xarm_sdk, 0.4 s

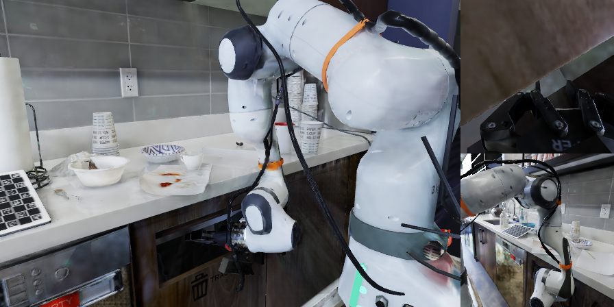R 588 -26 -218, 91 32 -28, -15 85 50, 45. Camera -182 486 270, 74 -64 -23, -66 -75 0
arm.set_servo_cartesian([588.3, -26.3, -218.1, 118.6, 55.0, 133.8])
arm.set_gripper_position(440)

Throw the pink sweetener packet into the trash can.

arm.set_servo_cartesian([528.8, -33.1, -217.9, 142.9, 53.9, 158.1])
arm.set_gripper_position(442)
